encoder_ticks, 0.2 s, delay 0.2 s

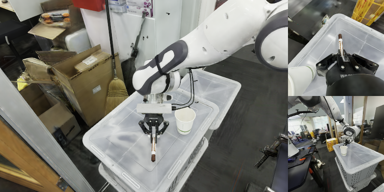R joints -6 69 3 -75 28 117 37, 611 62 29, -31 49 -82, 87 50 -3, 17. Camera 355 402 711, 47 -55 -69, -80 -59 -7
1975,2831,2084,1199,2365,3384,2464,17

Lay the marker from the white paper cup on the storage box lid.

1964,2874,2103,1253,2382,3358,2465,0
